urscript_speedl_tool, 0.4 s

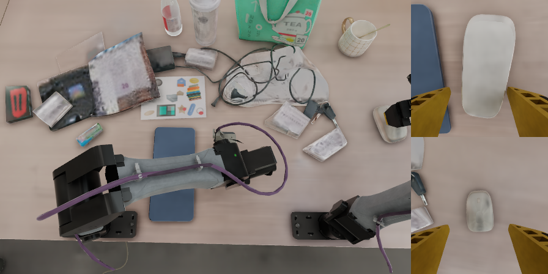R 536 666 287, -6 97 23, 98 2 19, 92. L 27 711 147, -4 97 24, 100 5 -1, 88. Camera 752, -2 95 32, 100 2 0

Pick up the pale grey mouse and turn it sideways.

speedl(in_tool([-0.002, 0.002, 0.094, 0.01, 0.01, -0.01]), a=5) # right
rq_move(1) # right
speedl(in_tool([0.039, -0.019, -0.114, -0.65, 0.02, -0.16]), a=5) # left
rq_move(1) # left
